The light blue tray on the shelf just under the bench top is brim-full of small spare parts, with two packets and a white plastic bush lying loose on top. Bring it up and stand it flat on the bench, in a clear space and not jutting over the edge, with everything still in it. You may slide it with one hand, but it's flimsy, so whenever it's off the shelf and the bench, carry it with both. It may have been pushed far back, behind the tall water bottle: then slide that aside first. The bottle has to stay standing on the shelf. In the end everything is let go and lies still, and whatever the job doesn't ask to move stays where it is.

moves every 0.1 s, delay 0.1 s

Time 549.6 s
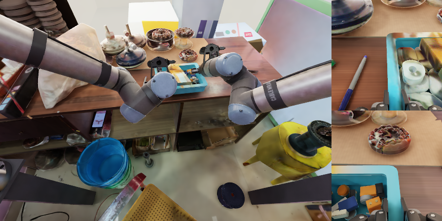C554 R546622402490566575599499514019 L490621376490566575599500513019

R499503506 L501504508
R499503505 L500505507
R499503504 L500505506
R499503503 L500505505
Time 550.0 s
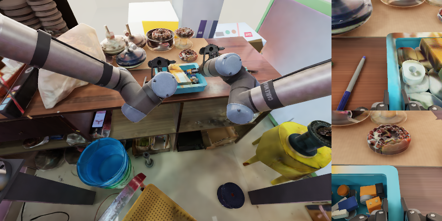C554 R546623403490566575599499514019 L490622378490566575599500513019

R499502502 L500504504
R499502502 L500504504
R499502502 L500503504
R499502502 L500503504
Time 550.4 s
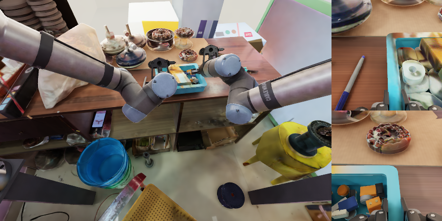C554 R546624404490566575599499514019 L490623378490566575599500513019

R498501502 L500503503
R498501502 L500503503
R498501501 L500503503
R498501501 L500503503
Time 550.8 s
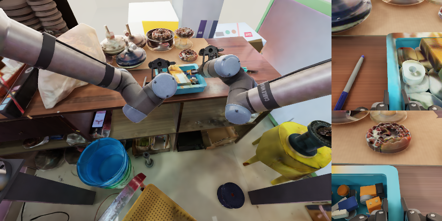C554 R546625404490566575599499514019 L490624379490566575599500513019

R499501501 L500503503
R498501501 L500503503
R498502501 L499503503
R498501501 L499503502
